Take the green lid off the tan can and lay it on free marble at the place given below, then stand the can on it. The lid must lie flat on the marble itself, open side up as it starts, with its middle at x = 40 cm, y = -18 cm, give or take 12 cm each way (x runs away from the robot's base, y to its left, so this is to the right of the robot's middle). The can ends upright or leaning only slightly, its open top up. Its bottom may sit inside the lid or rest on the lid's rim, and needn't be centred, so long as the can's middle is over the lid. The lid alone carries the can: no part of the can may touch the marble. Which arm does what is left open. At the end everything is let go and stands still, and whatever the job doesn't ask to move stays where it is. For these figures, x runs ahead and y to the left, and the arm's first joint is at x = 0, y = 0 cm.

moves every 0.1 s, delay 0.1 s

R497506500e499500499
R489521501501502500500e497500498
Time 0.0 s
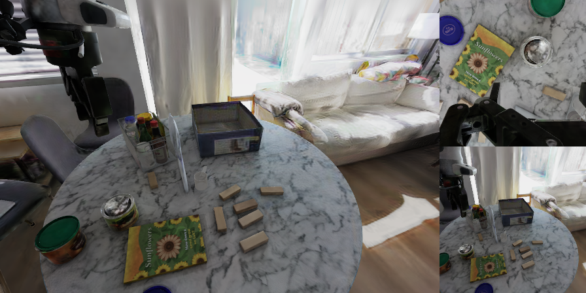C535 R439549332492599491426501567088e362457253

R477543501501504499500e494500495
R463566499502506499500e490501492
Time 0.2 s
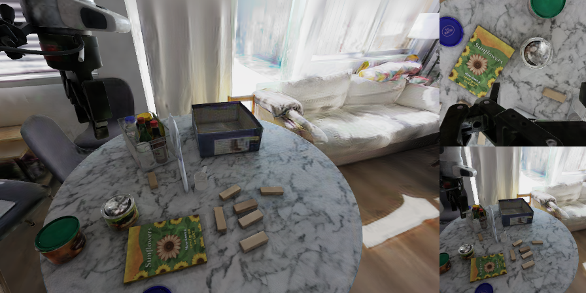C535 R438551331492599490426501568088e362457253

R449582493503508499500e487501489
R439588484504510498500e483502485
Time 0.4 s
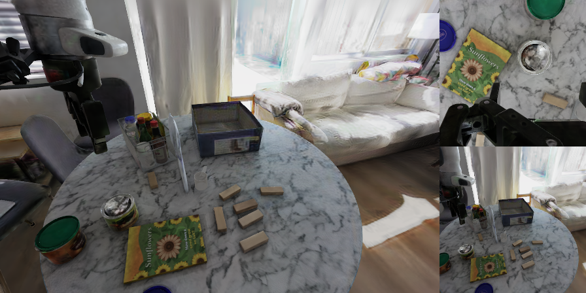C535 R434562332492599491428501570088e362457253

R436585474504511497500e480502481
R439573467504511497500e479503478
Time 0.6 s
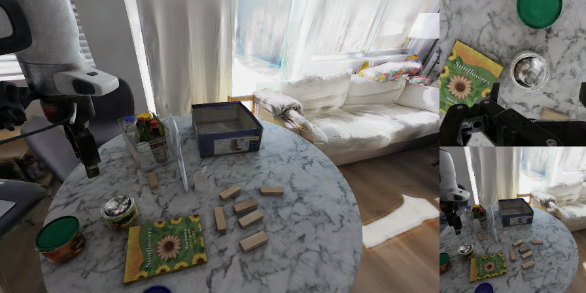C535 R426576330492599491431501572088e361457253

R448557467504510497500e479503478
R463536474504508497500e482503479
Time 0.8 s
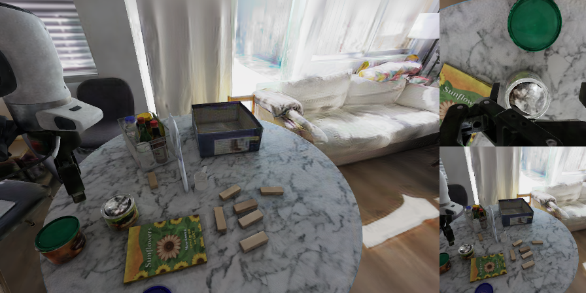C535 R417589325492599492435501576088e360457252

R478516485504506497500e485503482
R489502495504504498500
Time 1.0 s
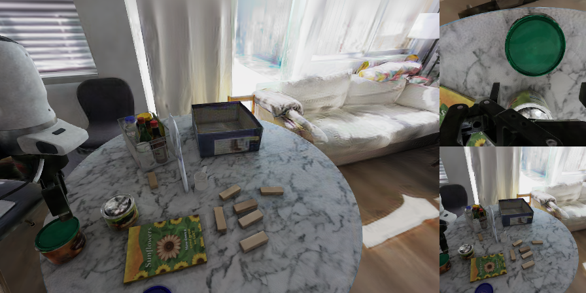C535 R411596320493599492437502578088e358458250

R495496501503503498500
R497495503503502499500
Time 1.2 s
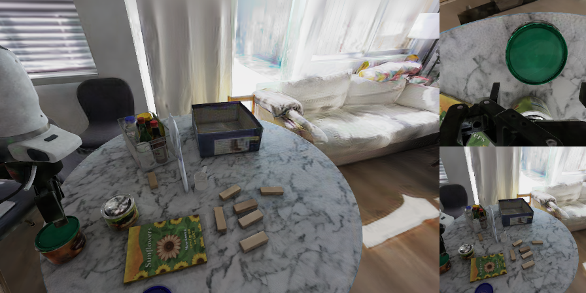C535 R410596319494600493438501578088e357458249

R497496503502502499500
R497497503
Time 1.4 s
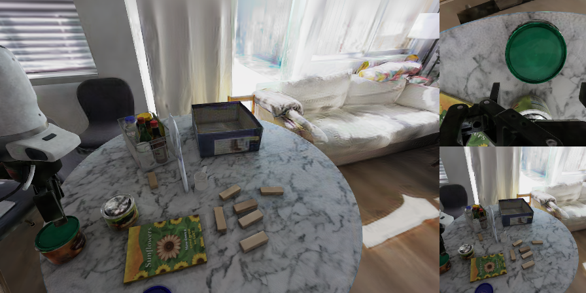C535 R410596319494600494438501579088e357458248

R497498502
R498498502
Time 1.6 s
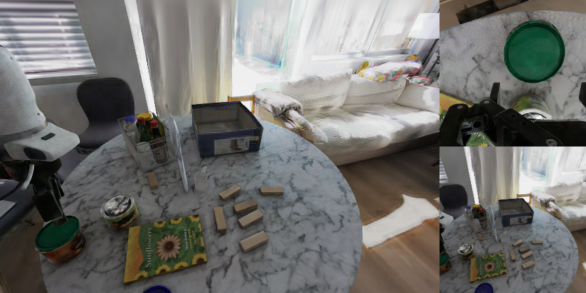C535 R410596319494600494439501579088e356458248

R499499501
hold
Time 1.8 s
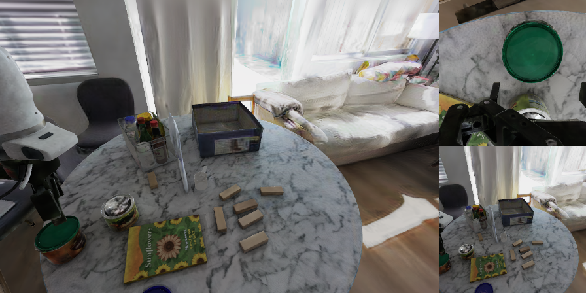C535 R409595320494600495439501580088e356458247

hold
hold
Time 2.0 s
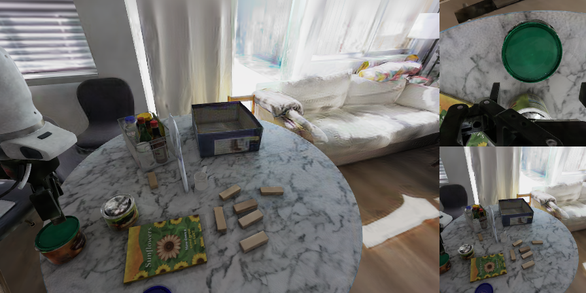C535 R409595320495600495440500580088e356458247

hold
R500507500
R500512500
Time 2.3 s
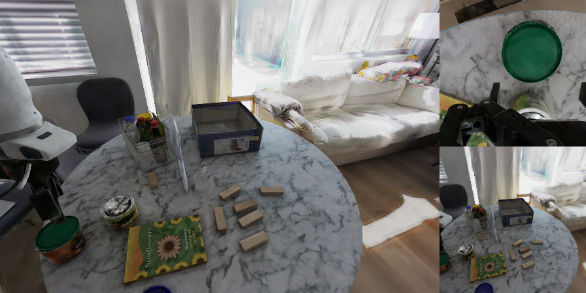C535 R409595320495600496440500580088e356458247

R500522499
R501529499
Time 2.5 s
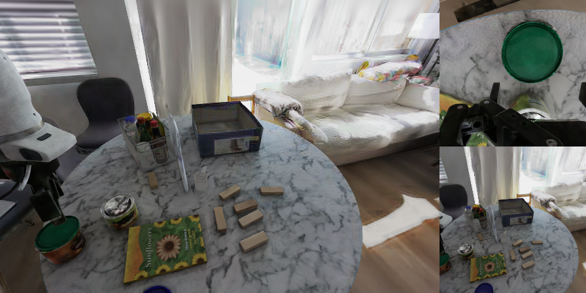C535 R409596320495600496440500580088e356458248

R501531499
R501529500
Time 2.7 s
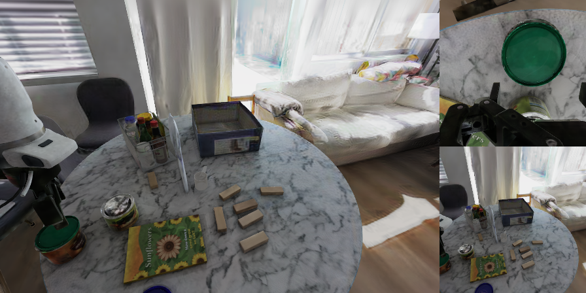C535 R409600319496600497440500580088e358458250

R502522501
R501518501
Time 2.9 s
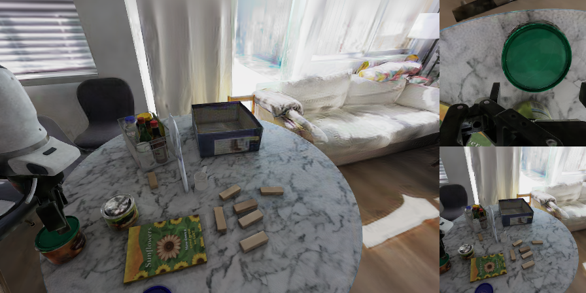C535 R409603319496600496440500580088e360457253

R501515500
R501512500
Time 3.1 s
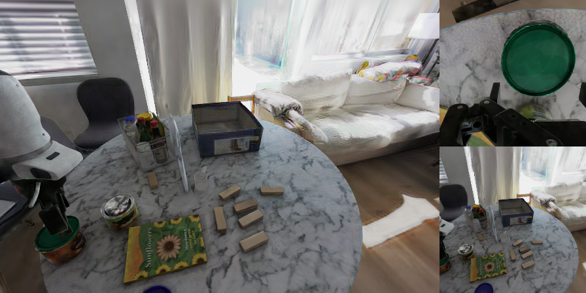C535 R409606319495600496440500580088e362457256

R500512500
R499512499
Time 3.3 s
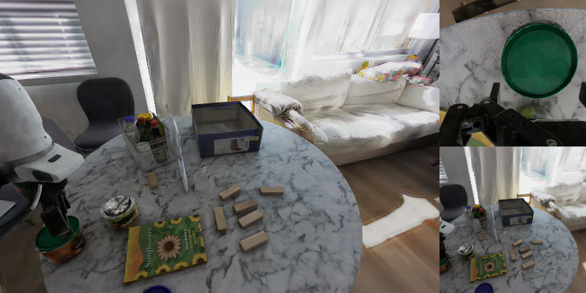C535 R409607319495600496440500580088e363457257

R498512498
R498511498
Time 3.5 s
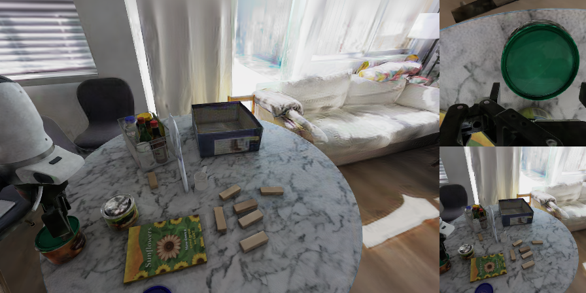C535 R409608319495600496440500580088e364457258

R498510499
R499508500
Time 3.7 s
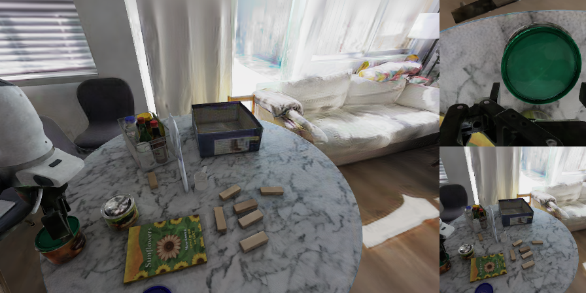C535 R409609318495600496440500580088e365457259

R499506500
R500504500
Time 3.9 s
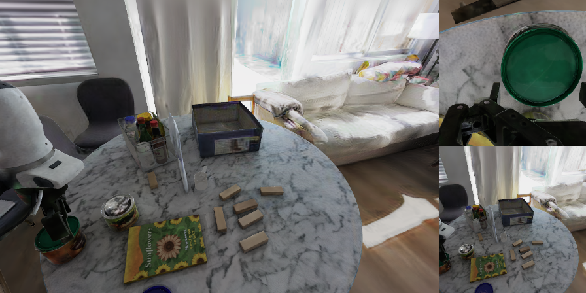C535 R408610318495600496440500580088e365457260

R500504500
R500503501
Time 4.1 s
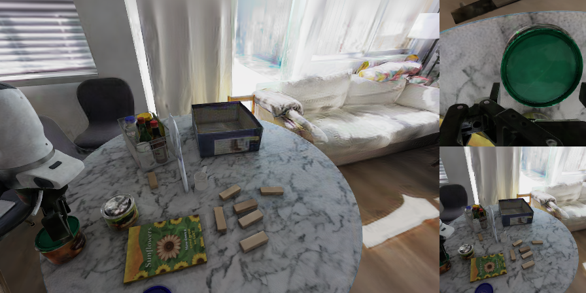C535 R408610318495600496440500580088e365457260

R500503501
R500503501
R501503501
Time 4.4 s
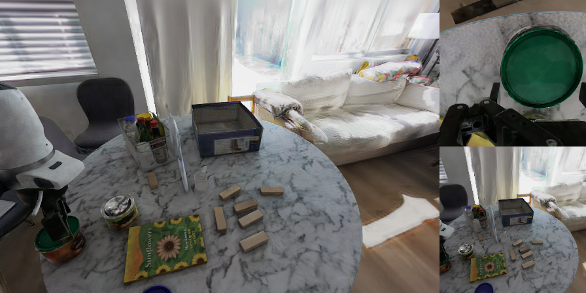C535 R408610318495600496440501580088e366457260

R501502501
R502500501
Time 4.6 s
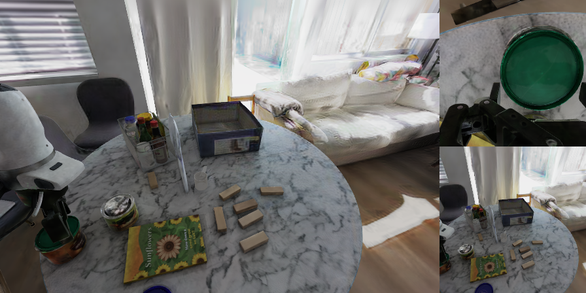C535 R408611318495600495440501580088e366457261

R502499502
R502499502
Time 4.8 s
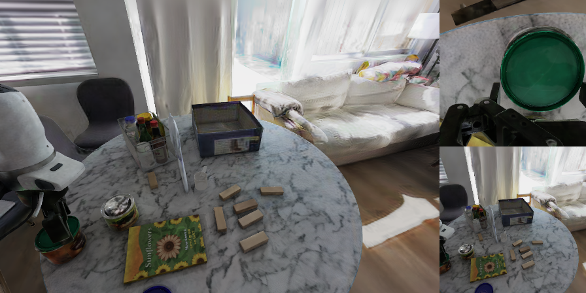C535 R408611318495600495440501580088e366457261

R502499501
hold
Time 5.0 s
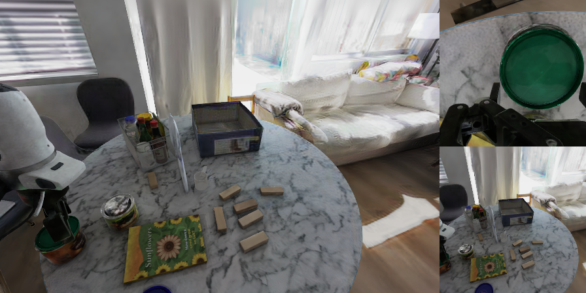C535 R408611318495600495440500580088e366457261

hold
hold
